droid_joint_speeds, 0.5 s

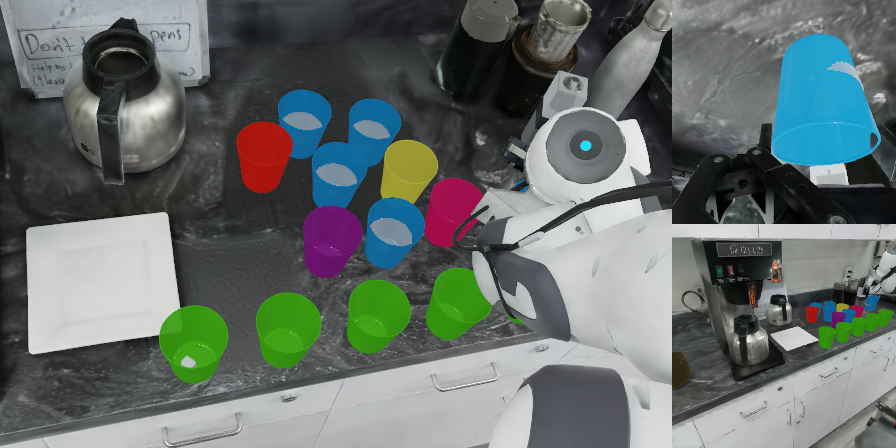R joints -17 23 -15 -116 -33 172 48, 631 -370 128, 41 -43 -80, 73 68 1, 73. Camera 178 164 854, 49 -26 -83, -24 -96 15

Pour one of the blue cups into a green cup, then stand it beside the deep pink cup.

[0.06, 0.10, -0.08, 0.01, 0.00, 0.09, 0.04, 0.62]
